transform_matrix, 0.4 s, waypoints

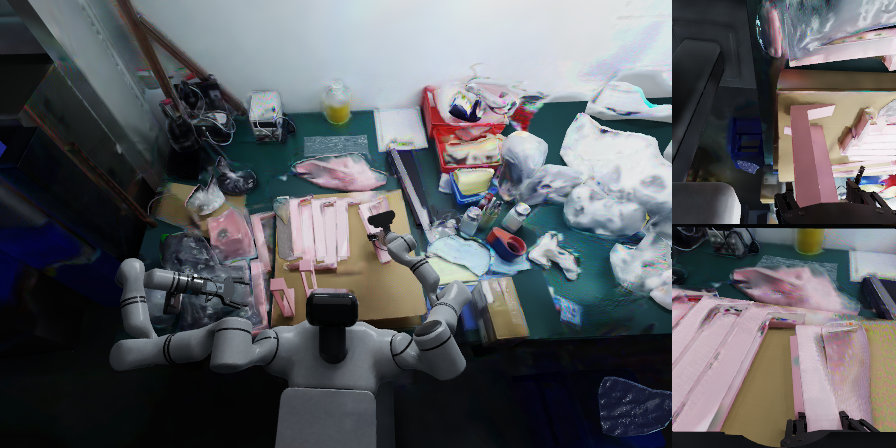R 530 -141 120, 59 19 -79, 31 -95 0, 39. L 199 295 304, 8 -79 -61, 100 9 0, 65. Camera -183 -31 1358, 52 4 -85, 3 -100 -2
right matrix: 0.746 0.313 0.587 0.530 0.248 -0.950 0.192 -0.141 0.618 0.003 -0.787 0.120; gripper: 0.039
left matrix: -0.053 0.996 0.076 0.199 0.605 0.093 -0.790 0.295 -0.794 0.005 -0.608 0.304; gripper: 0.065

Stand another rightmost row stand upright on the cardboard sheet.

right matrix: 0.747 0.311 0.587 0.530 0.246 -0.950 0.191 -0.141 0.617 0.002 -0.787 0.120; gripper: 0.000
left matrix: -0.053 0.996 0.077 0.199 0.606 0.093 -0.790 0.295 -0.794 0.005 -0.608 0.304
